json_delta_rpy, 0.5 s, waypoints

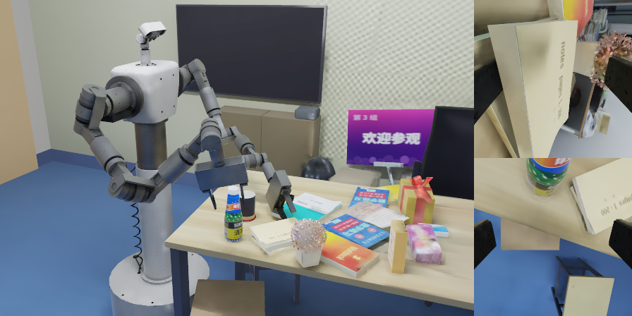R 530 -377 204, 7 31 -95, 92 35 19, 94. L 696 -151 68, 56 -70 -45, 32 -31 89, 79. Camera 1034 -1675 877, -32 88 -34, 94 34 0

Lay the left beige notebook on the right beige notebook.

{"right": {"position": {"x": 21.3, "y": 29.1, "z": -10.0}, "rotation": {"roll": -1.9, "pitch": -3.5, "yaw": 4.9}}, "left": {"position": {"x": -23.1, "y": 34.1, "z": 20.0}, "rotation": {"roll": 0.3, "pitch": -0.4, "yaw": -0.1}, "grip": 0.85}}
